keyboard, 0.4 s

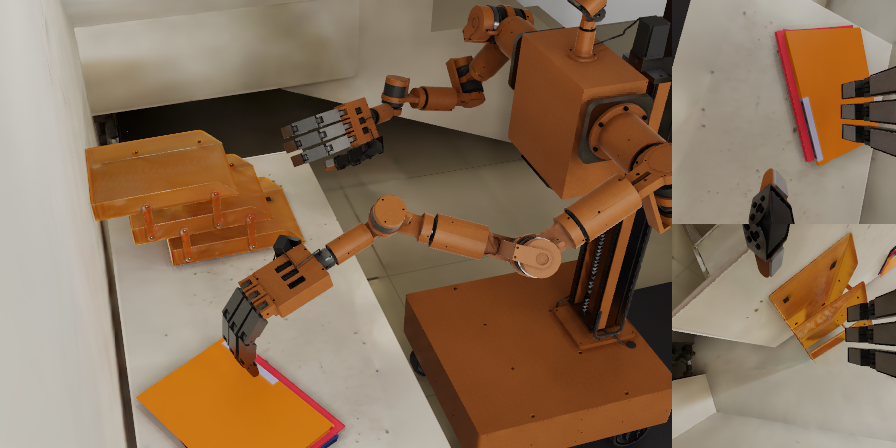R -47 1254 1954, -70 67 26, 71 70 10, 114, tips -129 -30 147, -227 -162 111, -203 -195 108, -176 -221 96. L -120 1243 1311, 24 92 31, -17 35 -92, 115, tips -132 41 142, -208 171 112, -183 202 110, -152 224 100. Base. Head 0 42. Camera 1374, 0 61 80, 100 0 0

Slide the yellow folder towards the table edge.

L> x1 B 19 -2 0.2
